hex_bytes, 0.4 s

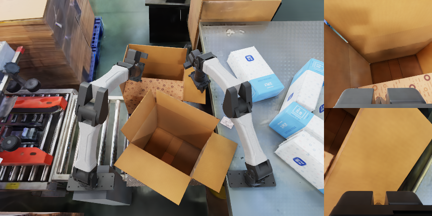R 225 887 588, 9 98 16, 90 -15 41, 0. L -135 858 649, 11 78 61, 96 8 -28, 0. Camera 1212, 0 88 48, 100 0 0

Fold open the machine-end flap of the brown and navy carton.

7FF83676B81F822834FFF7FD7FA7FE7F87FF810FFF
